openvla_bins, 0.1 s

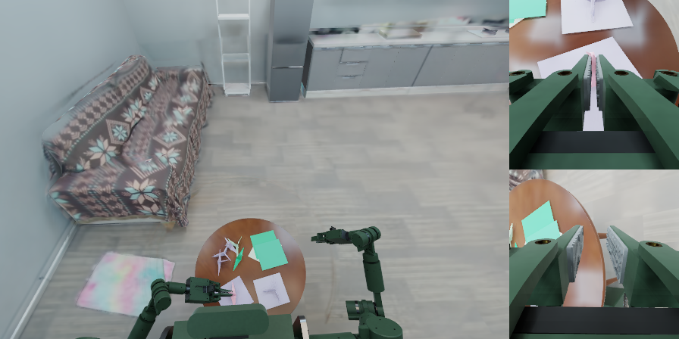R 324 371 1239, -46 32 83, 87 37 34, 25. L -122 588 1113, 75 37 54, 14 72 -68, 4. Camera 1274, 0 -70 -72

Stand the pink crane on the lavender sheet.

128 128 128 128 128 128 78 128 128 128 127 129 127 79
